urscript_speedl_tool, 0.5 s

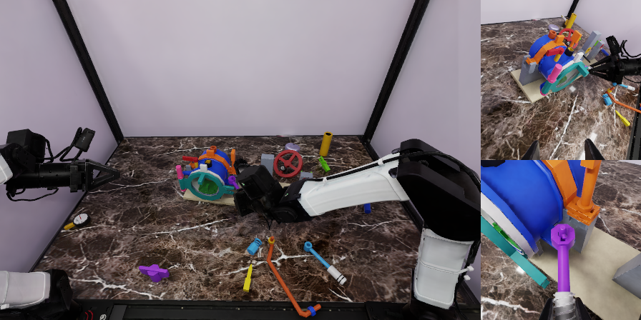R -7 538 478, -39 57 73, 89 2 46, 17. L -339 414 443, 83 38 42, 55 -41 -72, 39. Camera 634, -1 65 76, 100 2 0

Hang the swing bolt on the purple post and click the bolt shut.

speedl(in_tool([0.004, -0.019, 0.000, -0.19, 0.00, 0.12]), a=5) # right
rq_move(255) # right
speedl(in_tool([0.000, 0.000, 0.000, 0.00, 0.00, 0.00]), a=5) # left
rq_move(150) # left
